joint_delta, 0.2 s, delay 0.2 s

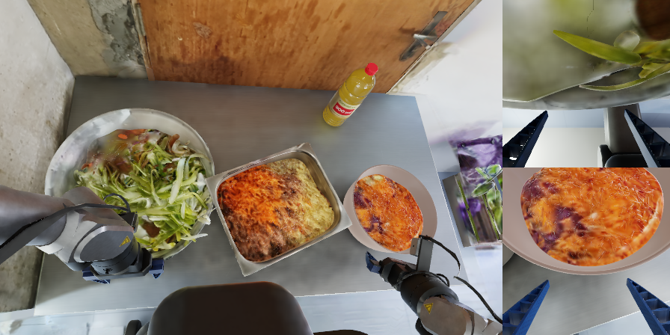R joints -28 -138 93 -133 58 16 81, 182 -510 96, 49 -14 -86, -28 -96 -1, 100. L joints 35 171 31 -135 -34 -30 -135, 172 156 101, -26 -2 -96, 4 -100 1, 101. Camera 151 -2 886, 35 -17 -92, -6 -99 16

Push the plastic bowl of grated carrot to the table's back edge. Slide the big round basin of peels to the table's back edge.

R540547456530445511462501 L540511503522465516487500
